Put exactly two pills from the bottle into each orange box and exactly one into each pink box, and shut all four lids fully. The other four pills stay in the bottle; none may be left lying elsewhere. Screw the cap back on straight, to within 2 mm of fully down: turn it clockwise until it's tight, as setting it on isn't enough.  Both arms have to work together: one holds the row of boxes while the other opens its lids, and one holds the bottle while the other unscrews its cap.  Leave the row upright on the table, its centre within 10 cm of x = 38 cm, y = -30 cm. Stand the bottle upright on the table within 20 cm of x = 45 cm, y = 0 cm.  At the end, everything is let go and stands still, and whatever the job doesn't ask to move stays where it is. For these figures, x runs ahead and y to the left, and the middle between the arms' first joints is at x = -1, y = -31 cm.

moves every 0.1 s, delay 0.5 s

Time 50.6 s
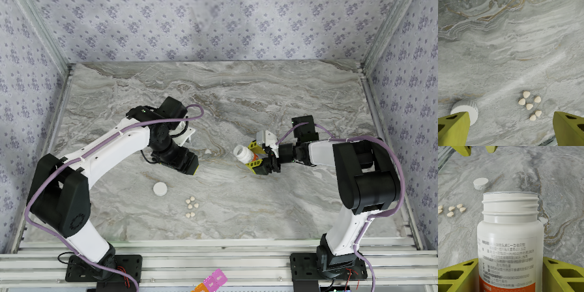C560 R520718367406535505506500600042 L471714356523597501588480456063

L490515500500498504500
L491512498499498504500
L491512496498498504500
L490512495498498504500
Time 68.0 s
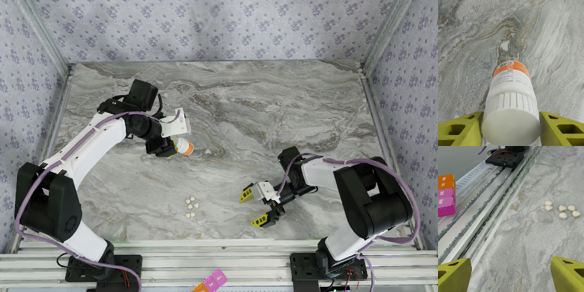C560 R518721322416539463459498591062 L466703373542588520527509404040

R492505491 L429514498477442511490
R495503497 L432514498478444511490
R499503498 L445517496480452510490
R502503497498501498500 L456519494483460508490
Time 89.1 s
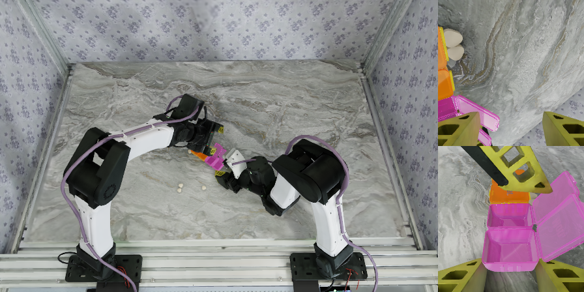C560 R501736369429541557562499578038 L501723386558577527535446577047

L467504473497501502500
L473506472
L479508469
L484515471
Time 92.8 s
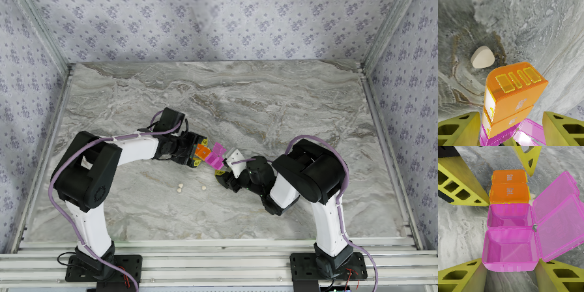C560 R501736370430542558563499578038 L488732380558577526534448578047

R498500497 L504474506503499499500
R498500497 L505471508504499498500
R498500497 L507471510504499498500
R499500497 L508472512505500498500
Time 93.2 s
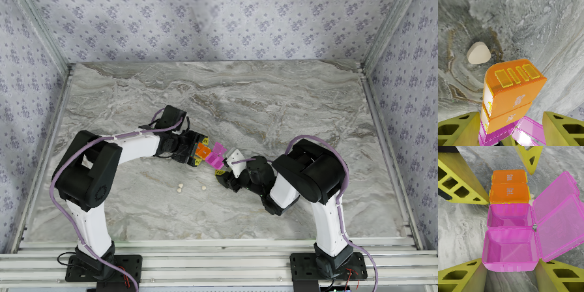C560 R501736370430542558563499577038 L489731380557578524535450579047

R499500497 L512475518506500498500
R499500498 L514483520505500498500
L513495517
L512508515
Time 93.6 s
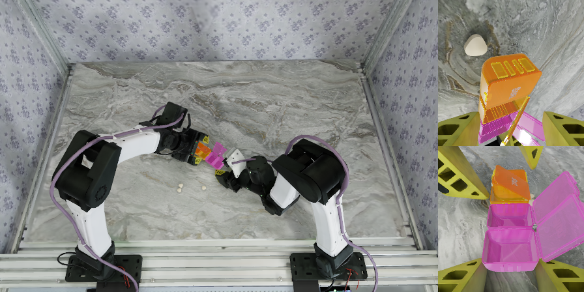C560 R501736370430542558563499577038 L489729380556580522535453581047

L504504506498499502500
L497494497498499502500
L481486488
L468481483
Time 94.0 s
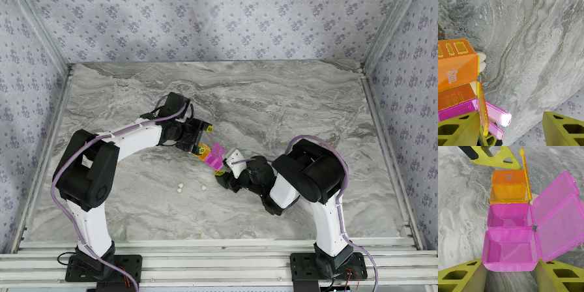C560 R501736370429541556562500579037 L493722387559576527534446577047

L470480484
L462486481
L459496477
L465502475498502502500
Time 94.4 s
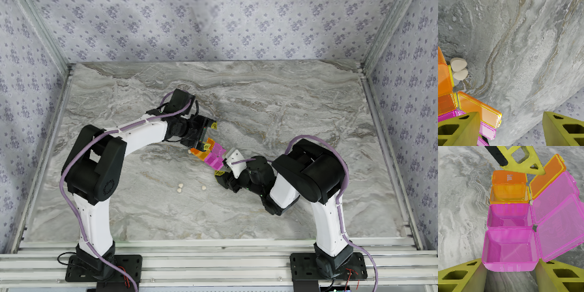C560 R501736370429541556562500579037 L496723389559577526534447578047

L470505473
L477506471
L481514473
L486516484
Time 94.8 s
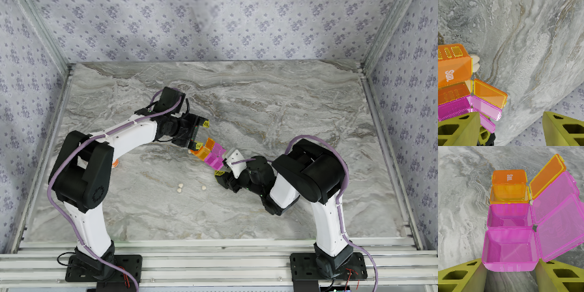C560 R501736370429541556562500579037 L488718387558576528532447578047

L492509494504502498500
L496508499504501498500
L498510501503501498500
L497514501
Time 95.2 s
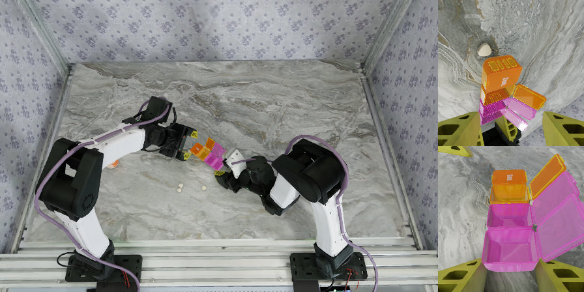C560 R501736370429541556562500579037 L480723379556579525534451580047

L496516498
L497516497
L498513499
L499512500
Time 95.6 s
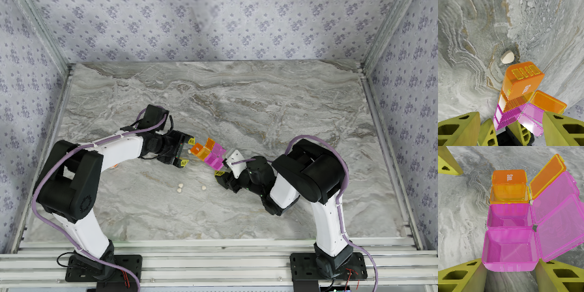C560 R501736369429541556562500579037 L479726377557578526534449579047

L500510501
L502507503
L503504504
L502501504
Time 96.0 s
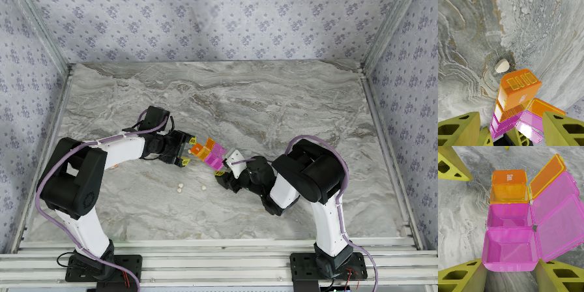C560 R501736369429541556562500579037 L479728379558577528533447578047

L501499503
L500498502
L500499502
hold
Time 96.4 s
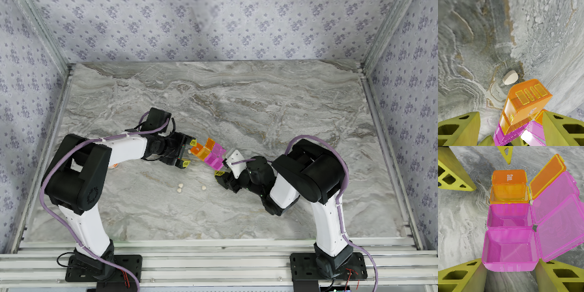C560 R501736369429541556562500579037 L479732379557578526534449579047

hold
hold
hold
L503500503
L505500506
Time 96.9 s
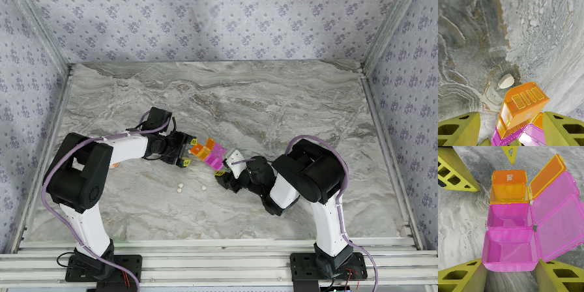C560 R501736369429541556562500579037 L480732380557577527534448579047

L507501509
L507501509
L507500507
L507499505
L506495503
L506492503
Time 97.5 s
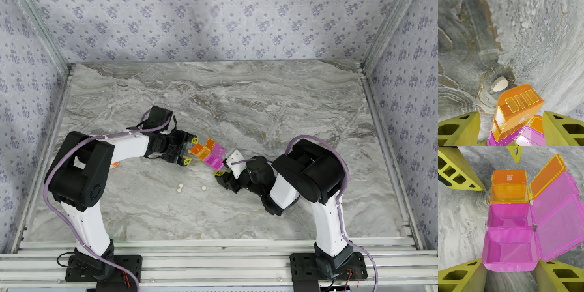C560 R501736369429541556562500579037 L481732382558577527534448578047

R498500498 L505487502
R498500498 L505483503
R498500498 L505480503
R498500498 L505477503
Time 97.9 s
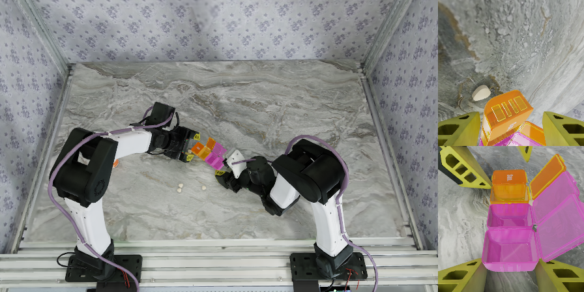C560 R501736370430541558563499578037 L482732385558577527534447578047

R498500498 L506475504
R498500498 L507472505503500499500
R498500498 L509472507504500499500
R498500498 L510473510505500499500
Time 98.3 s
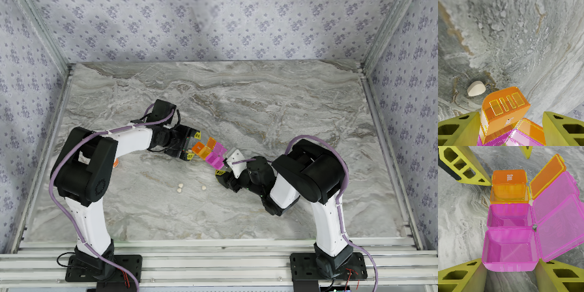C560 R501736370430541558564499577037 L482731385557578525534450579047

R498500498 L514477515506500498500
L515483518505500498500
L514496517
L513505517
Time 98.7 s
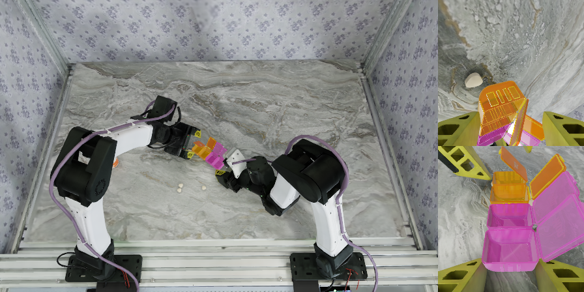C560 R501736370430541558564499577037 L483729385556579523535452581047

R501500502 L507502506
R501500502 L500493496
L493484487498499502500
R501500502 L490478483
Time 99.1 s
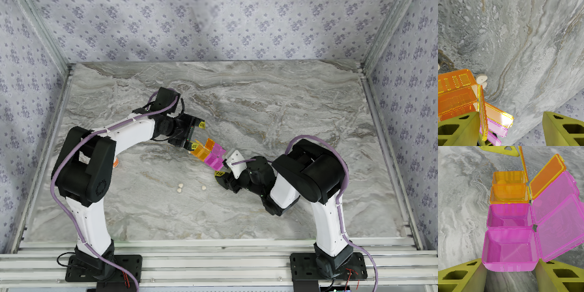C560 R501736369428541556561500579037 L487722391559576527534447578047

R501500502 L488476481500501503500
L487477480501502504500
L486486479500503505500
L486495478499504506500
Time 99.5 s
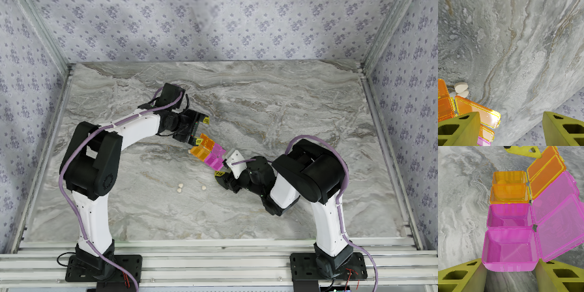C560 R501736369428541556561500579037 L489723394559576526534447578047

L486499478499504506500
L486499478499504506500
L486496479499504506500
L487495481500504505500
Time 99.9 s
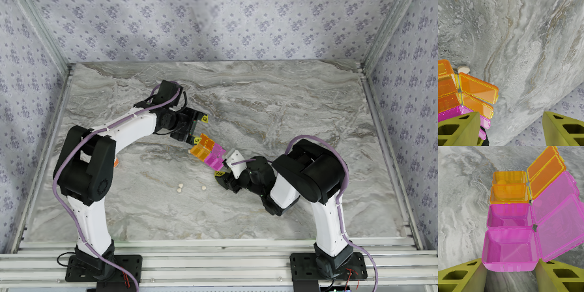C560 R501736369428541556561500579037 L489717392559576527535446577047

L488496484500503504500
L489497486500502504500
L490497487499501503500
L490497487499501503500
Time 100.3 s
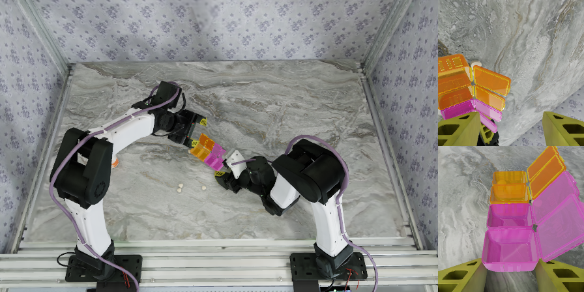C560 R501736369428541556561500579037 L487717389558578524539448576047

L490497488500500503500
L491497488
L492496491
L494498496
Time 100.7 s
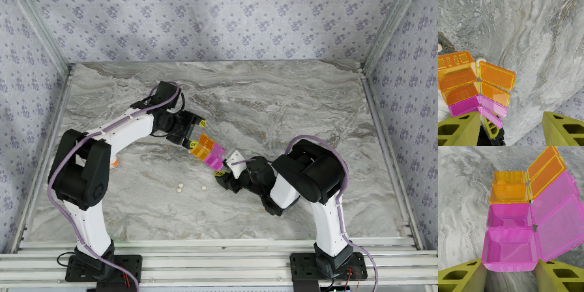C560 R501736369428541556561499579037 L487717387558578523541448575047

L496502499
L496505500
L497504500
L499502501
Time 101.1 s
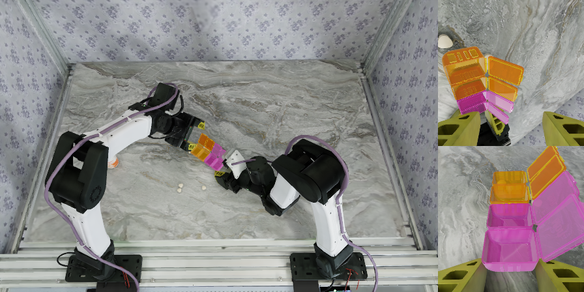C560 R501736369428541556561499579037 L485716385557579522542449575047

hold
hold
hold
L497501494500505503475
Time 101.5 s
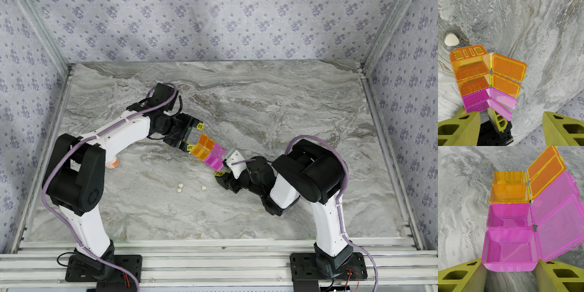C560 R501736369428541556561499579037 L484716384556580522543449575047

L494503487500510506475
L491504480501514509487
L489503478502516510500
L490503476502518511500
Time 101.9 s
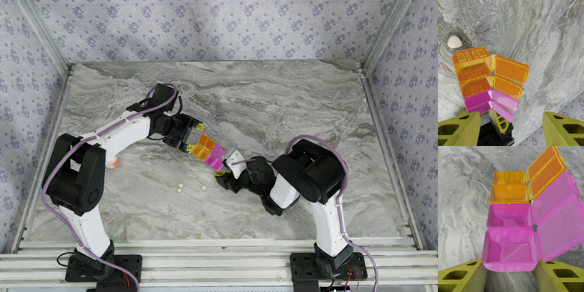C560 R501736369428541556561499579037 L484716384555580522543449575047

L490505474502520512500
L491509473502522513500
L491509472502522514500
L493508471502523514500
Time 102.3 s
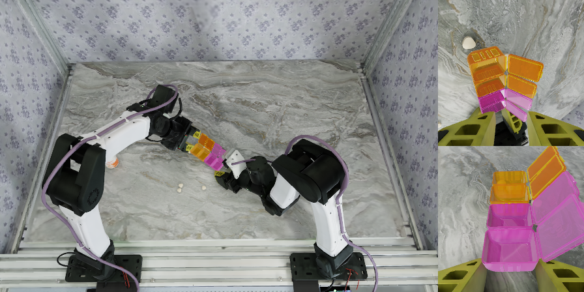C560 R501736369428541556562500579037 L482718381553583518552452571022

L492507470501523514500
L491507471501523514500
L490507471501523515500
L490507470501523515500
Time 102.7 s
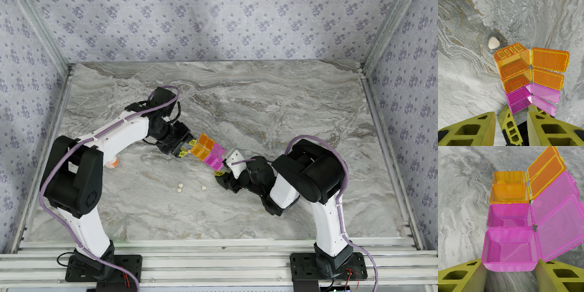C560 R501736369428541556562500579037 L478719376546588512568457559022

L489507470501523515500
L488507471501522515500
L488507472501522515500
L488507474501521515500
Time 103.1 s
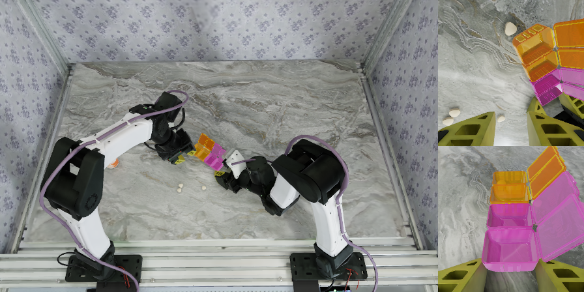C560 R501736369428541556562500579037 L477721369536593505584465542022

L489508475501520514500
L488508476500518514500
L488509477500518513500
L490510481500515512500
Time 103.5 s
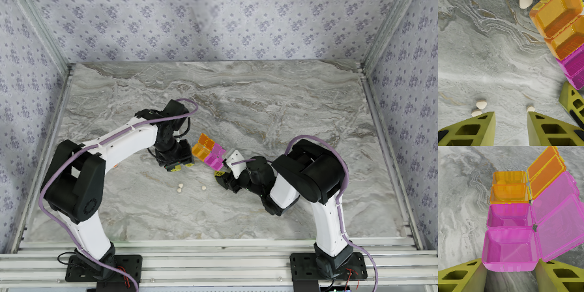C560 R501736369428541556562500579037 L474723362524597501595476522022

L491510484500512510500
L492509487500510508500
L493509489500508507500
L496507491500507505500
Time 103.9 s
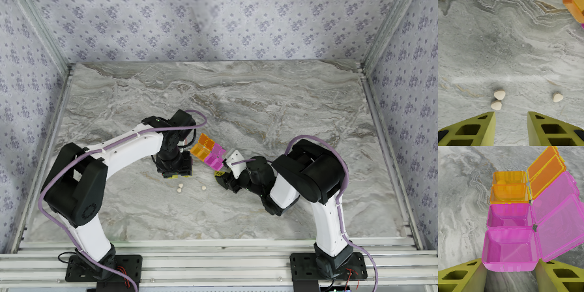C560 R501736369428541556562500579037 L472726355512599499599488503022

L499507494501505503500
L500508497501503502500
L501509498501502502500
L502507499
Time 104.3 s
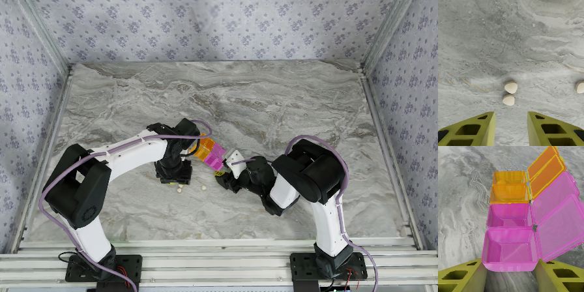C560 R501736369428541556562500579037 L469729351504600498600496492022

L502506499
L501505498
L501505497
L501505497
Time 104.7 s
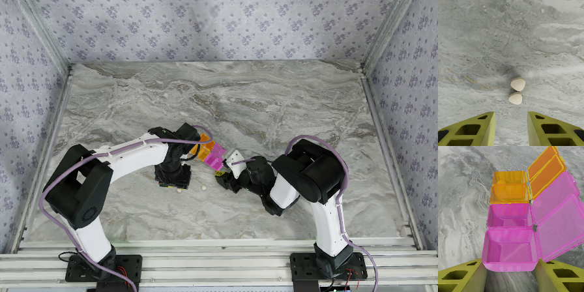C560 R501736369428541556562500579037 L468731350501600498599499488022

L501504497
L500504498
L499504499
L499504499
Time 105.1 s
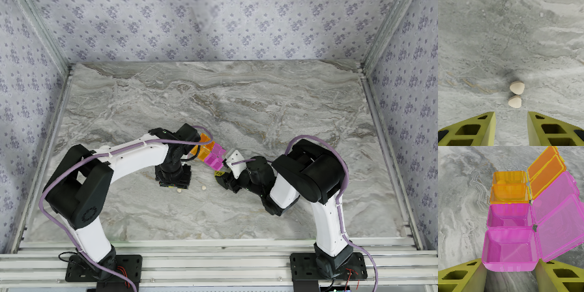C560 R501736369428541556562500579037 L468732350501600499599499488022

L499503499
L499502499
hold
hold
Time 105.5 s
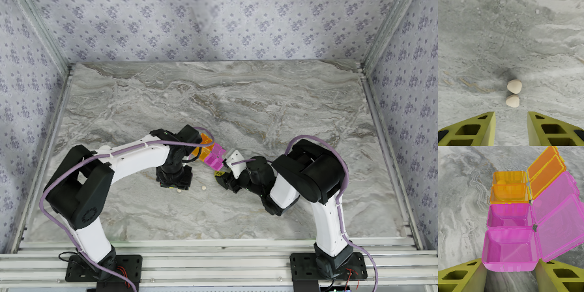C560 R501736369428541556562500579037 L469732350501600499599499486022

hold
L501505499500500500505
L502509499500500500505
L502509499
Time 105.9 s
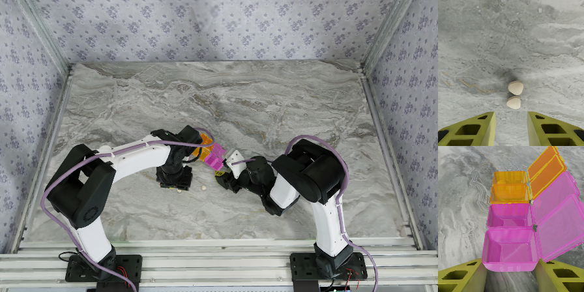C560 R501736369428541556562500579037 L469733349500600499599500486022

L503507501
L503503502
L502502502
L501503501
L501504501
L501504501
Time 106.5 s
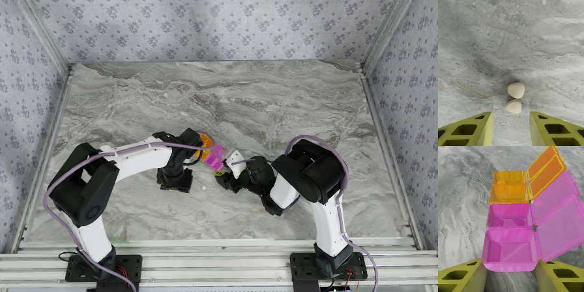C560 R501736369428541556562500579037 L469735349499600498599501486026

L501504501
L501502501
L501501501
L501500501
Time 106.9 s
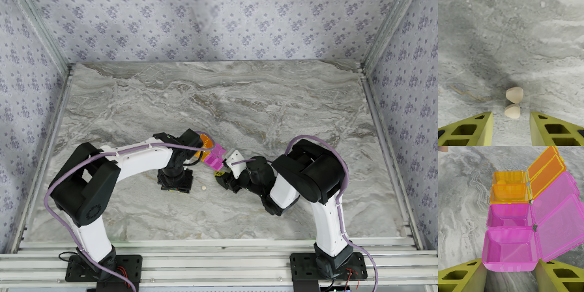C560 R501736369428541556562500579037 L469736349499600498599500486026

L501500501
L501500501500499500479
L501500501500499500479
L501500501500499500491
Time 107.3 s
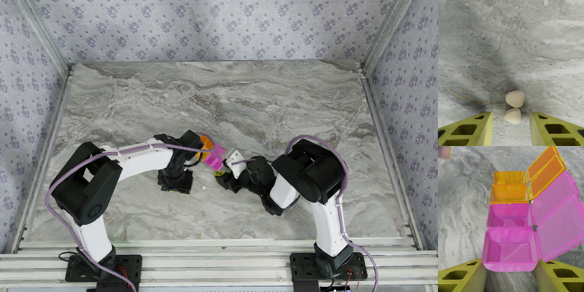C560 R501736369428541556562500579037 L469737349499600498599500486026

hold
hold
hold
L501492501
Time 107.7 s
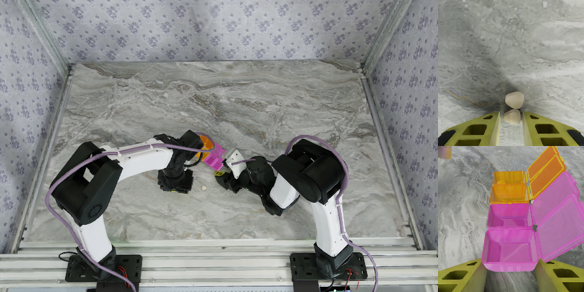C560 R501736369428541556562500579037 L469738349500600498599500486013

L502485501
L508475506498493498490
L514465510496487496490
L525465516493475494490
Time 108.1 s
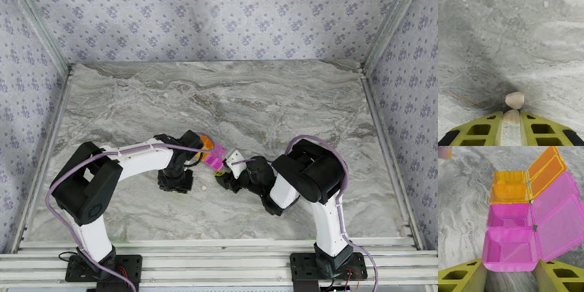C560 R501736369428541556562500579037 L469738349500600498599500486011

L531472516487465492490
L536482515482457491490
L537486516480452489490
L539485517479449488490
